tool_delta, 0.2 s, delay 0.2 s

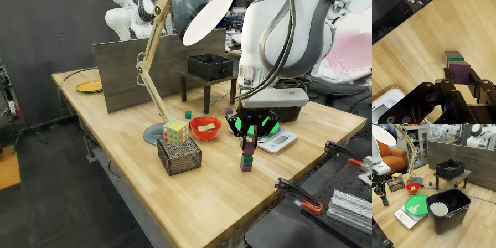R 165 349 499, 0 100 -6, -100 0 -4, 26. Camera 434, -1 49 87, 100 2 0

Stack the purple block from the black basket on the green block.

R501500511500500500474
